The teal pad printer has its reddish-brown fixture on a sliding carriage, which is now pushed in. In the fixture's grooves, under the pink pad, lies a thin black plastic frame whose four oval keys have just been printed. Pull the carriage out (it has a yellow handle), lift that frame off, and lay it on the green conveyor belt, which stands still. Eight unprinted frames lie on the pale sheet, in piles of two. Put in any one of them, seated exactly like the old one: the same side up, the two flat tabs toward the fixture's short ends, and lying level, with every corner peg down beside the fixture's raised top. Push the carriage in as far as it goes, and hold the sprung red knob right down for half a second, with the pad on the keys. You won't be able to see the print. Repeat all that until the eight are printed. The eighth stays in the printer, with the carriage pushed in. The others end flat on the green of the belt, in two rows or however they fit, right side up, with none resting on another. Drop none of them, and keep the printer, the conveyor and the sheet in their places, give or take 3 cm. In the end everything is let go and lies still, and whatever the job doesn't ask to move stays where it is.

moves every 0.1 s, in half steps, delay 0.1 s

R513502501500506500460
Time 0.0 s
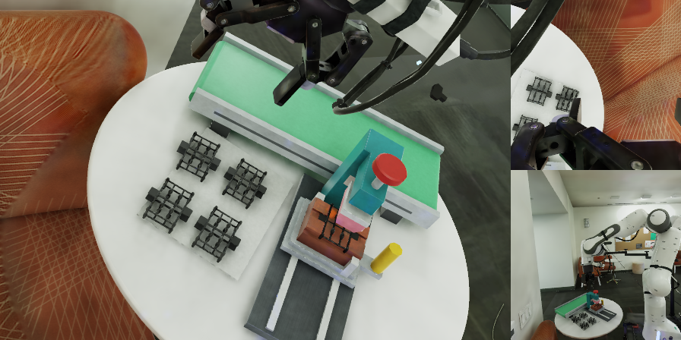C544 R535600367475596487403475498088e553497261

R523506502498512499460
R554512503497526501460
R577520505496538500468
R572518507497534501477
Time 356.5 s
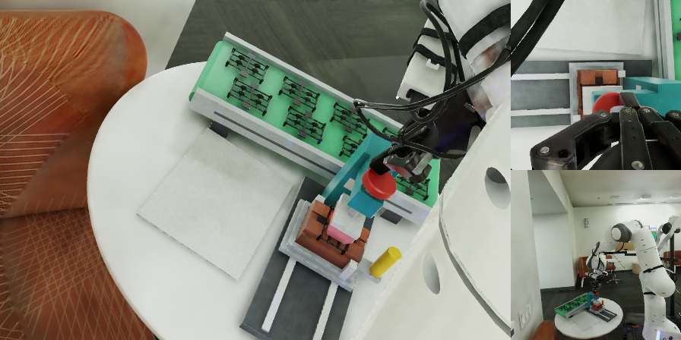C544 R597633390482596519536489593001e546504301

R500520480
R500520480
R500520480
R500520480
R500520480
R500520480
R500520480
R500520480
R500520480
R500520480
R500520480
R500520480
R500520480
R500520480
R500520480
R500520480
R500520480
R500520480
R500520480
R500520480
R500520480
R500510480
R500498480
R500476480
R500452482
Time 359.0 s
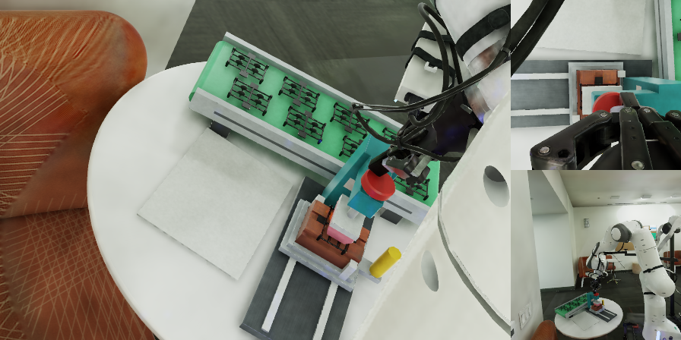C544 R597634390482596519535488593001e547504301

R500432482497502501540
R496418485498502504540
R494412471499502506540
R492408456498502508540
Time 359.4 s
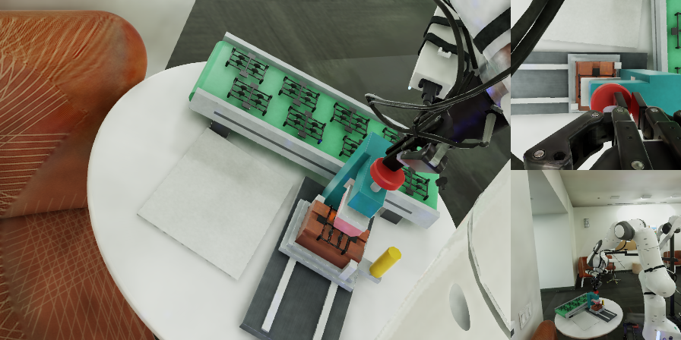C544 R599627389486597518534488593017e549502295

R490416440499502511540
R487426428502504514540
R483444432504502515540
R481456441504502515540
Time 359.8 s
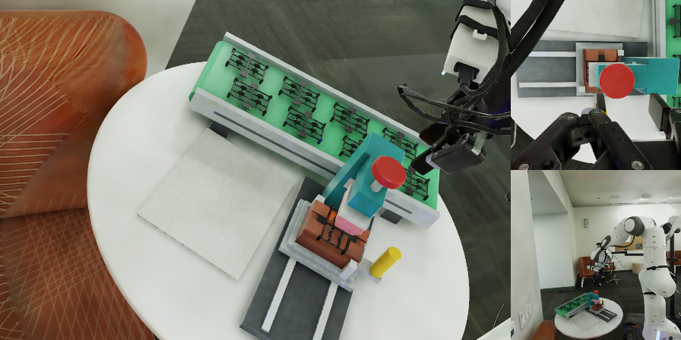C544 R602617384488598516534489593051e557499282

R477468459503502512534
R475478473500502509525
R475484482498502508517
R479490484497502505508
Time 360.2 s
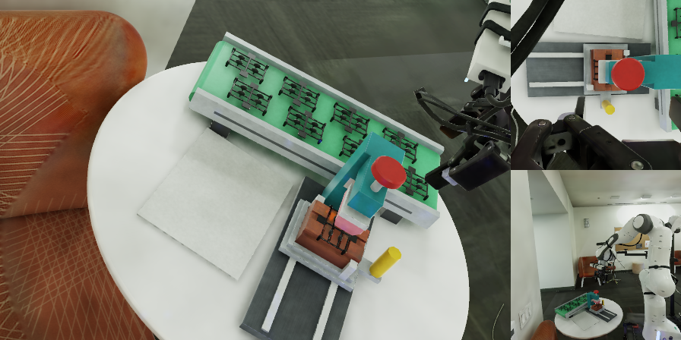C544 R602614379484597519535488593085e562498272

R485490484497502505500
R487490485
R489490486
R491490491
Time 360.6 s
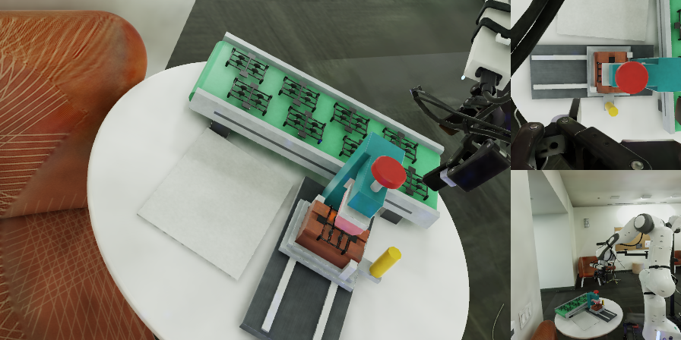C544 R601613378484597518536489593089e563498271

R494494493
R497498496
hold
R502504501
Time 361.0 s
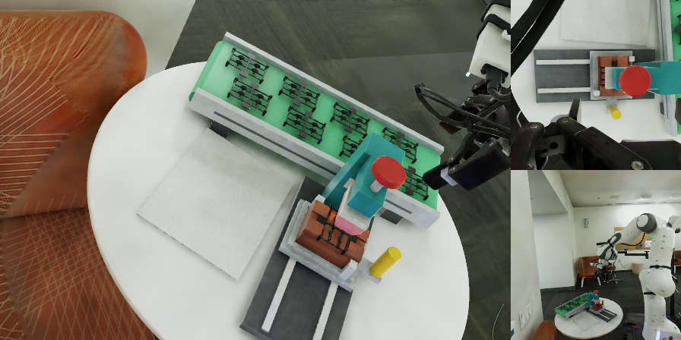C544 R599612377482597518536489593089e565499268

R504504502
R505504503
R505504503
R505504503
R504504502
R504504502
R503502504
R503502504
R502500505
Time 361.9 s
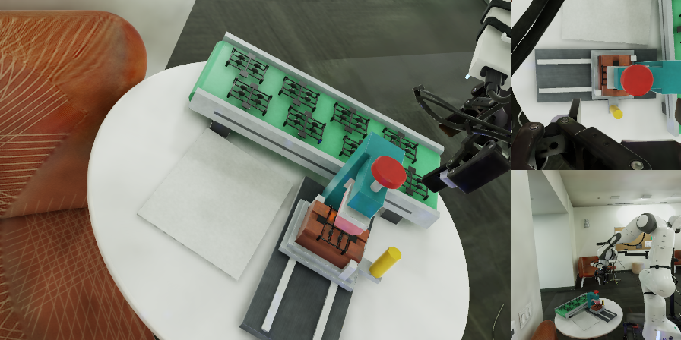C544 R600613377482597518536490593089e565499268

R502498505
R502496505
R502496505
R501498503
